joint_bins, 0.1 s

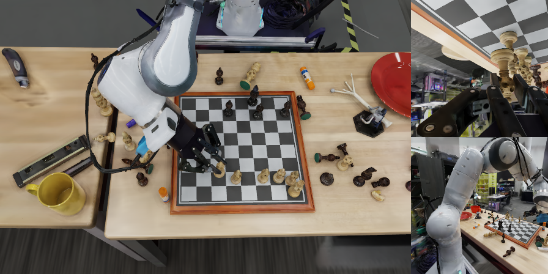R joints -32 26 8 -103 56 116 -115, 660 -117 112, 36 68 -64, -86 51 6, 21. Camera 947 -159 844, -45 1 -89, 2 100 1

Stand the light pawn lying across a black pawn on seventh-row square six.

128 130 128 127 130 130 125 0
